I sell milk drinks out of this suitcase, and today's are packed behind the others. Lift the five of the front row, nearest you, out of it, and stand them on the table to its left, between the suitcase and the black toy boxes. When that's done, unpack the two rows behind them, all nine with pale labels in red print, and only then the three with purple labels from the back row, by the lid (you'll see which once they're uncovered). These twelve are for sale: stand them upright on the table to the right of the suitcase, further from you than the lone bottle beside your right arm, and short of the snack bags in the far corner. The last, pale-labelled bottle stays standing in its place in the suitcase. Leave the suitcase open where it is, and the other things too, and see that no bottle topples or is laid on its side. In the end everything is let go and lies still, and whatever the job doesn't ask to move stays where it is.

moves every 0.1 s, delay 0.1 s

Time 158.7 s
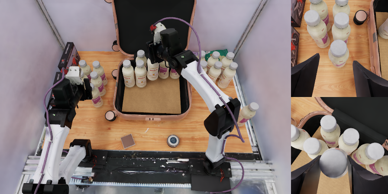C559 R505661412456545578587500550040 L424681375504539592600501495056

R568432483510512505490
R583434477511515505490
R593431476515517506490
R596431477518519506490
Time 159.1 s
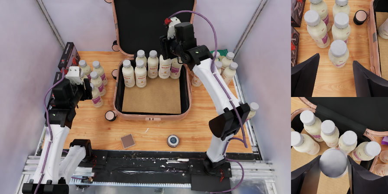C559 R524657410466549580592500539040 L424681375504539592600501495056

R593439481519520506490
R588451486518520505490
R584465491517520503490
R583470496518521502490
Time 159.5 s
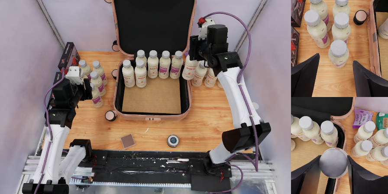C559 R555654403486549586599500516040 L424681375504539592600501495056

R580474499520520501490
R579474501522520500490
R576475503524519498490
R574477506525518497490
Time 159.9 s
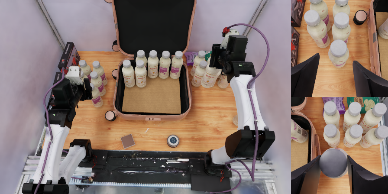C559 R582666400507553584600500492040 L424681375504539592600501495056

R571481510526517496490
R569484513526516494490
R560485517525513493490
R553484521525510492490
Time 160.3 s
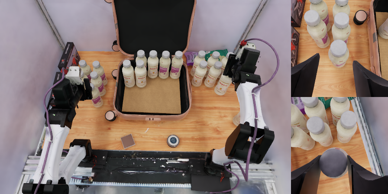C559 R604681398525553581596499471040 L424681375504539592600501495056

R539482525524506492490
R530485526523504492490
R519479524522502492490
R512471522521500492490
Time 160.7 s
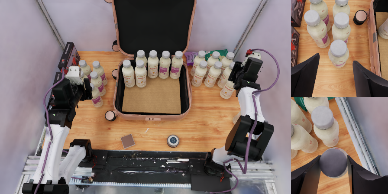C559 R615693398532551580593499463040 L424681375504539592600501495056

R508483516513500495490
R505500509505500499490
R505499508504500499490
R504498507503500499490
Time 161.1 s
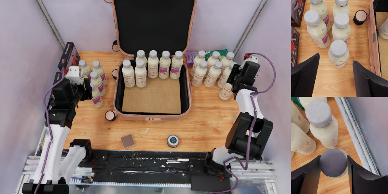C559 R616697399533549581593499463040 L424681375504539592600501495056

R503497505
R503497504
R503497504
R502497504
R502497504
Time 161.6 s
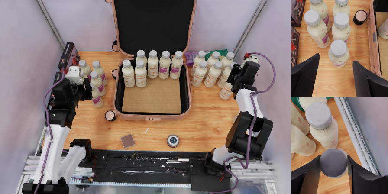C559 R616697400533548581593499463040 L424681375504539592600501495056

R502497503
R502498502
R502498501
R501498501
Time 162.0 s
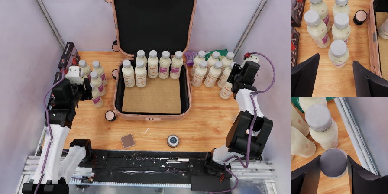C559 R616697401533548582593499463040 L424681375504539592600501495056

R501498500
R500498500
R500498500
R501498500
R500498500
R500498500
R500498500
hold
R500498500
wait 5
R500498500501500500520
R500498500501500500520
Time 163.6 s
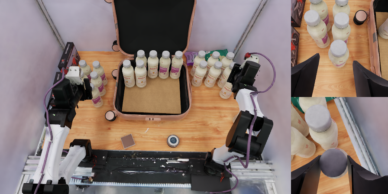C559 R616697401533547582593500463041 L424681375504539592600501495056

R500498500501500500517
R499503498
R498505496497500501500
R498506496497500501500
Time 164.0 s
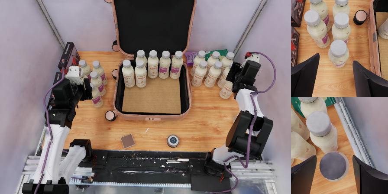C559 R617695402533545583593500463059 L424681375504539592600501495056

R498505496497500501500
R495492488497500501500
R491479479497500501500
R487464474
R484453473500499500500
R468455484500493501500
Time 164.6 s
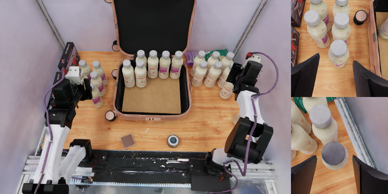C559 R615690396533546582593500463059 L424681375504539592600501495056

R451461494499488501500
R429472503497481501500
R415479507496477501500
R411483508496476501500
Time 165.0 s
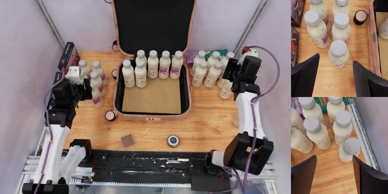C559 R600678394523545586597500475059 L424681375504539592600501495056

R412483508497476500500
R413483509499476500500
R413485511499476500500
R412490513498477500500
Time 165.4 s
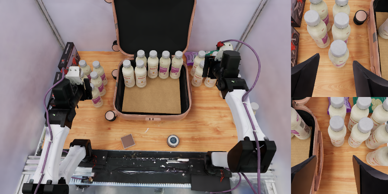C559 R571673396498546589600500502059 L424681375504539592600501495056

R412495515497478499500
R411497514497479499500
R412497513497480499500
R413496513498481499500
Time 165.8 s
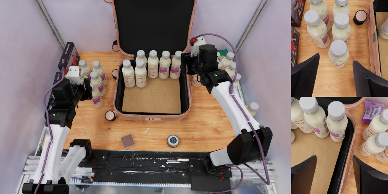C559 R543670400476547585596500527059 L424681375504539592600501495056

R413497514499482499500
R413500513499483499500
R413503513499484499500
R421505512499487499500
